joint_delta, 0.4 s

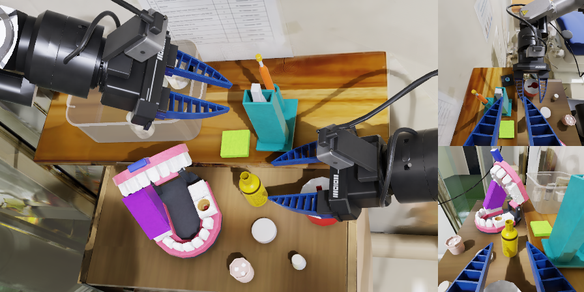R joints -52 -52 49 -67 33 -65 -9, 426 -48 38, 0 96 -26, 100 0 0, 50. L joints -85 56 -56 -69 -49 -68 -29, 478 8 187, 2 -82 -58, -100 -3 1, 31. Camera 151 -195 717, 42 31 -85, 14 -95 -28

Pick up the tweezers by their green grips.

R500500500500500500500501 L501443506615508464576501
